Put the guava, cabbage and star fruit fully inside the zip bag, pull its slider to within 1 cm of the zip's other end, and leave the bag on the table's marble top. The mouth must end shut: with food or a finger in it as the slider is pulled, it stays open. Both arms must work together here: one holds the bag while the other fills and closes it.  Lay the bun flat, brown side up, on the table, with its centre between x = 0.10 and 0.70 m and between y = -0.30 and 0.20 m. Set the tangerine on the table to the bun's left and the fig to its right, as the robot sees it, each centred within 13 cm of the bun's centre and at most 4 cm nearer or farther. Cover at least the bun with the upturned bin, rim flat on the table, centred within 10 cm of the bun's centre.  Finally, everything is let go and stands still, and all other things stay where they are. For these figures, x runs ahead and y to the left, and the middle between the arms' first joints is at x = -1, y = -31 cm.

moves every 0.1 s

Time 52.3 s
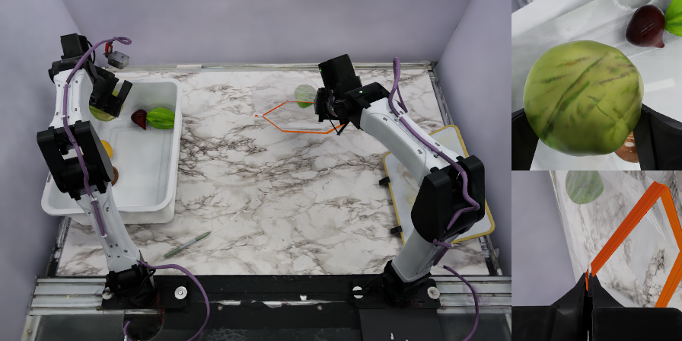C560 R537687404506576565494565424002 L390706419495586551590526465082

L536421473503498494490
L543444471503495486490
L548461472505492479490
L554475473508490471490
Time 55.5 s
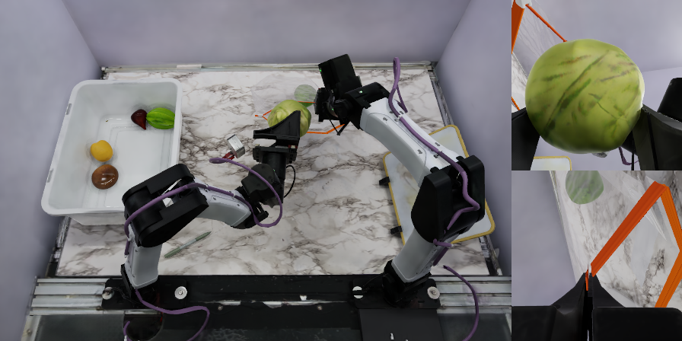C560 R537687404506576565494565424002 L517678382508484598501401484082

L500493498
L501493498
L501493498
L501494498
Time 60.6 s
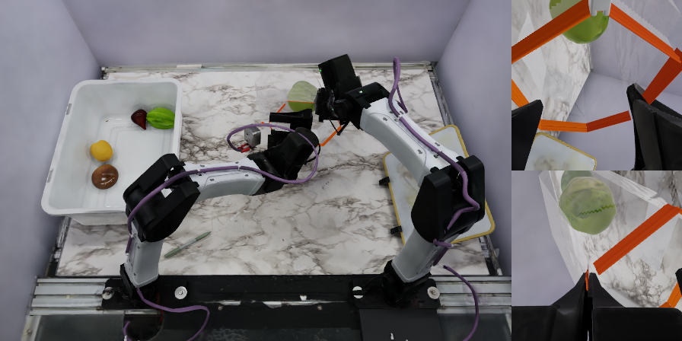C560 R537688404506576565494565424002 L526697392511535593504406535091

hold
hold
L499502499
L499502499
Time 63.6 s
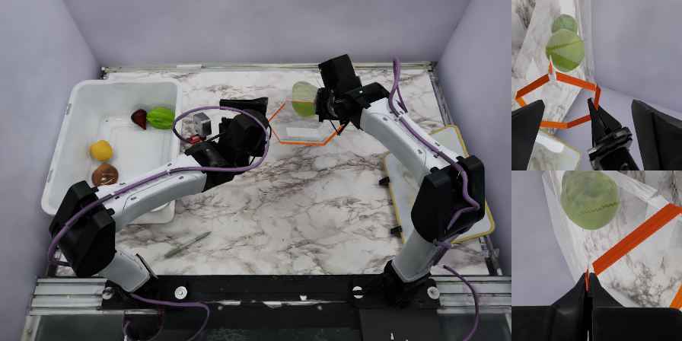C560 R537687404506576565494565424002 L495678387507543590504410543087

L434514516480509504500
L437516514479511503494
L440514513479512502500
L443509513480513501494
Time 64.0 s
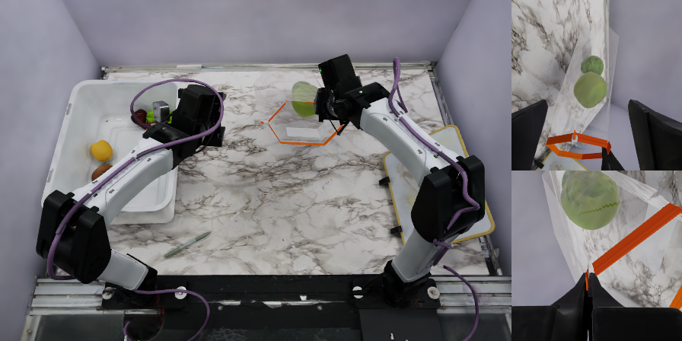C560 R537687404506576565494565424002 L470685395503561579508421560081

L446500515482514500500
L447499518483514499495
L446504518482514500500
L445507516481514500495
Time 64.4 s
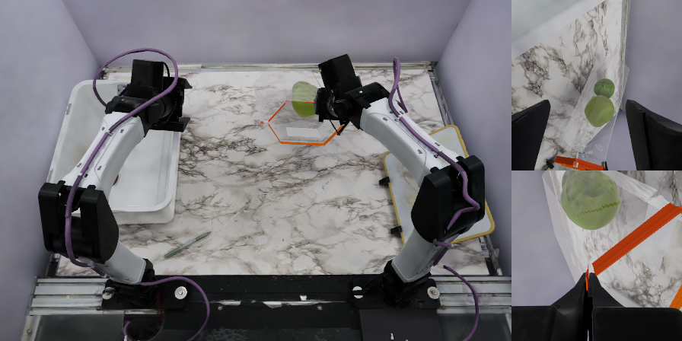C560 R537687404506576565494565424002 L448686404504573568511432572076

L445506516481513499500
L449508515483513499495
L453513514484512499500
L462523511486511498500
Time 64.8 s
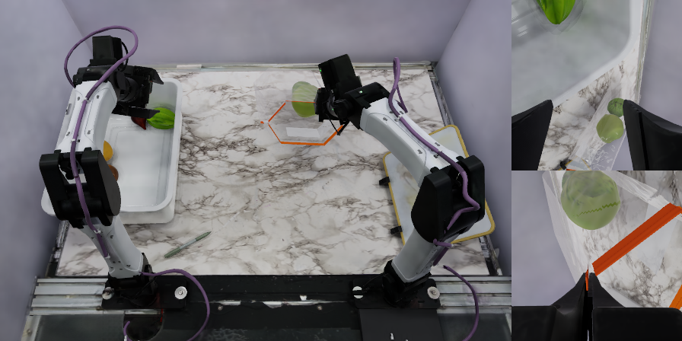C560 R537687404506576565494565424002 L427690412506583555516445582071

L469530510488510498500
L480537508492508497500
L487540509496506497500
L493535511500505496500
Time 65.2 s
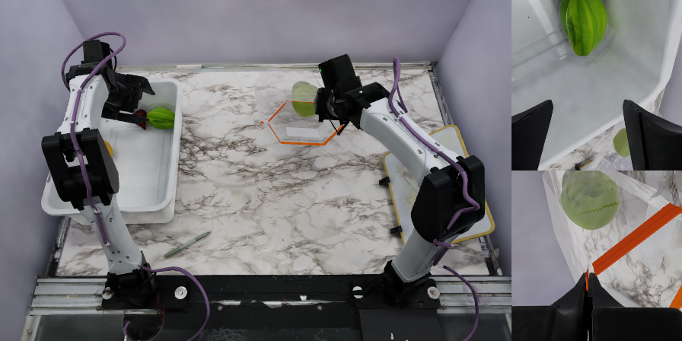C560 R537687404506576565494565424002 L419704414508589545521455587071

L496533513503504496500
L497526512503503496500
L498520511503502497500
L499508510504501497500
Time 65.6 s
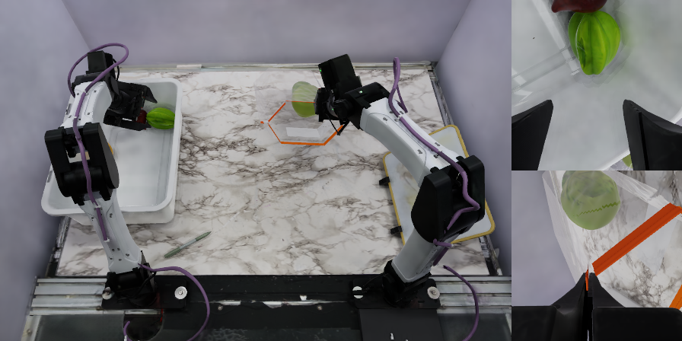C560 R537687404506576565494565424002 L418713416509590544522456587071

L500501508504501497500
L501498505503501497500
L501498504502501496500
L501499503502501496500
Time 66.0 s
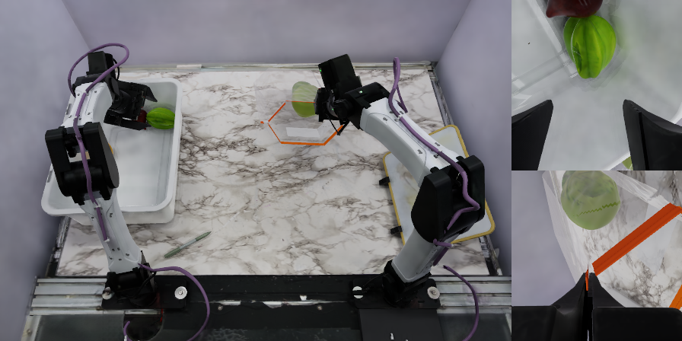C560 R537687404506576565494565424002 L418713417509589546523454586071

L502499502501501496500
L501499502501501497500
L502500501
L502500501
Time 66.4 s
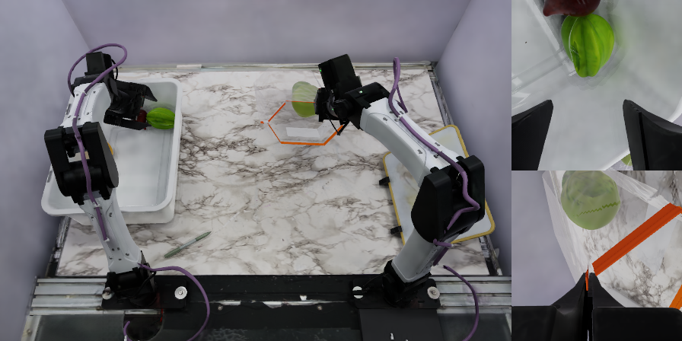C560 R537687404506576565494565424002 L418713417511588546522453585071

hold
hold
hold
L499498501
L499498501
L499498501
L499498501
hold
L499498501
L500498501
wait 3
L502498503497495501500
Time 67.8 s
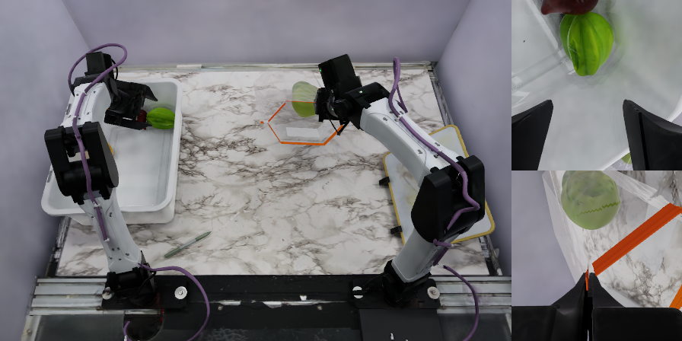C560 R537687404506576565494565424002 L418713418512588546522452585071

L505498504493491501500
L509502507487485502505
L513508506482480502505
L514524503482483501500
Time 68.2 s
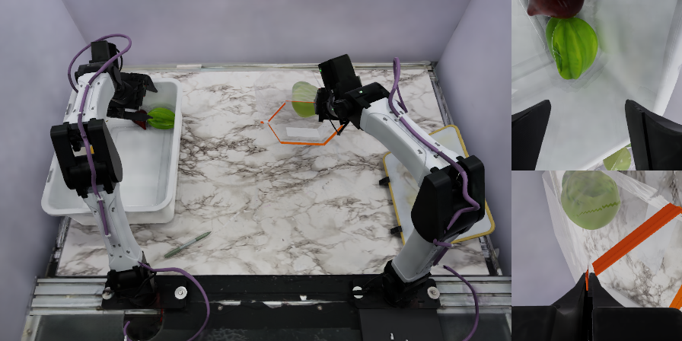C560 R537687404506576565494565424002 L419711423506590543514457589075

L511538499485486500500
L504546495488490500500
L500546497492493500500
L499541499495495501500
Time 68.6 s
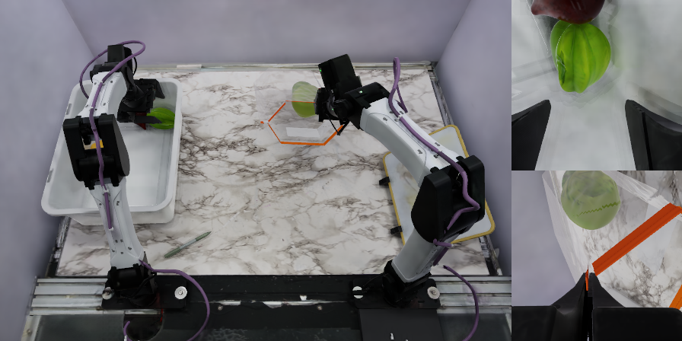C560 R537687404506576565494565424002 L422721424503594535507465593075

L500538500496496501500
L500532501497497501500
L501528500498497501500
L501522497497498501500
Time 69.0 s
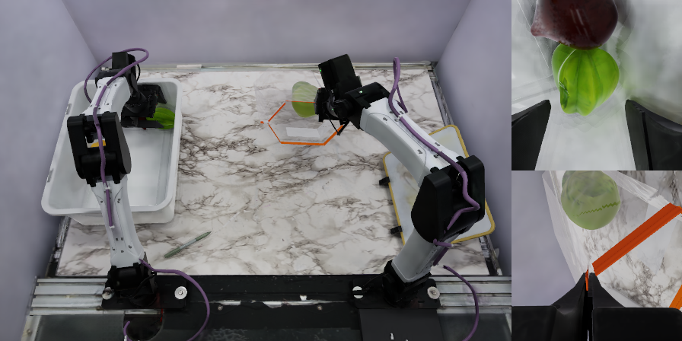C560 R537687404506576565494565424002 L421727426503594534506466594075

L501517497498498501500
L500514496498498501500
L501511495498498501500
L501510492498498501500
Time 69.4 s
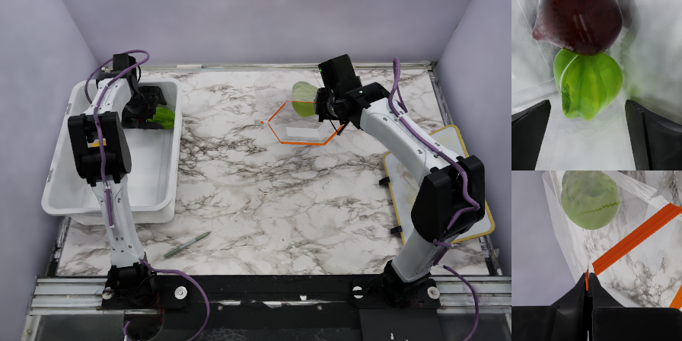C560 R537687404506576565494565424002 L421729426502594534506466594075

L501509490498498501500
L500508488498498501500
L501503487
L501498486
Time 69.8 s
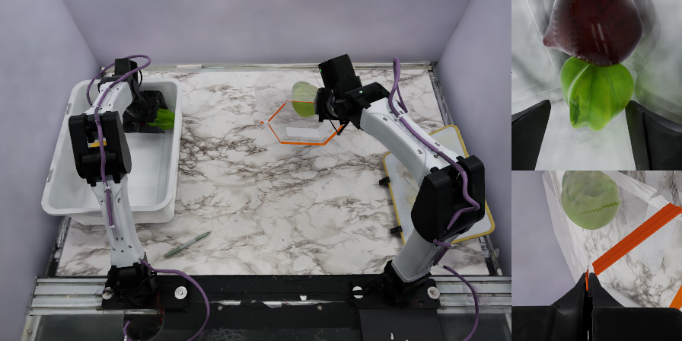C560 R537687404506576565494565424002 L421732424503595532506468595075

L501494485
L501491483
L501487483
L500486484
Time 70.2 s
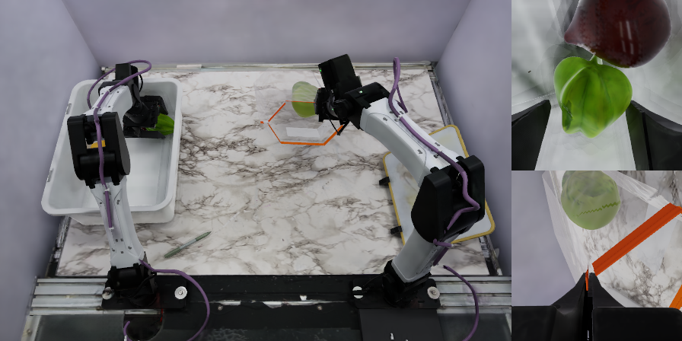C560 R537687404506576565494565424002 L422734420503595530506470595075

L500486484
L499488489501498501500
L500489492499498501500
L500490498497498501505
